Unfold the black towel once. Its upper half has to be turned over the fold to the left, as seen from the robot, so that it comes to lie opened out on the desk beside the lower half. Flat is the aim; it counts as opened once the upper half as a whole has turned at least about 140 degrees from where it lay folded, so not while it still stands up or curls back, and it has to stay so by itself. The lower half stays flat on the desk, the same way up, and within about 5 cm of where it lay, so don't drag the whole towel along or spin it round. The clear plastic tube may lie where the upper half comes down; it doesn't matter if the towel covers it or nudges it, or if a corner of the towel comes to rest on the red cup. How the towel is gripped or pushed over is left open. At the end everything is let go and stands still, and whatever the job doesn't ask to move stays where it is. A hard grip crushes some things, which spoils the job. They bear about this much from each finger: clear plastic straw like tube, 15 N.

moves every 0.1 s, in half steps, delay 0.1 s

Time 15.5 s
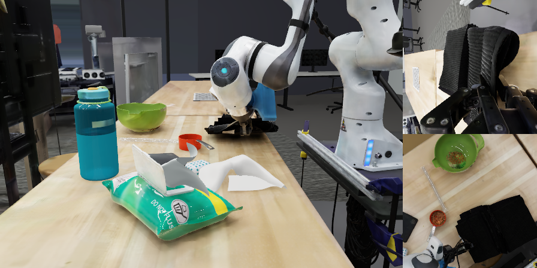C516 R542572515530553579498583445022e589438483

R423466469511492519490
R423468469511492519490
R424464471510492520490
R424460471507492520490
R426458473505492521490
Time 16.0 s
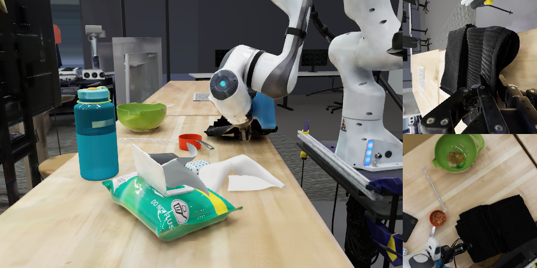C516 R541574514531548582499586449022e584441480

R426456473503492520490
R426456473503492520490
R426454473501492522490
R438458476500492517490e517488513
R461466484499496513490
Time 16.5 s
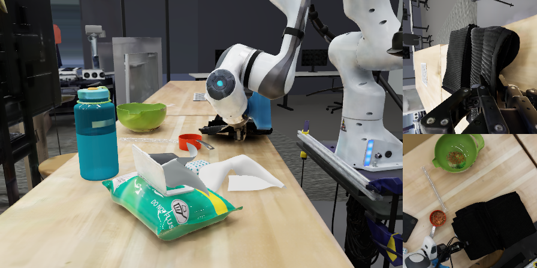C516 R535572512527548583496587451022e584441479

R484478495499498508490
R499488506
R506496508
R510502507
R511506505
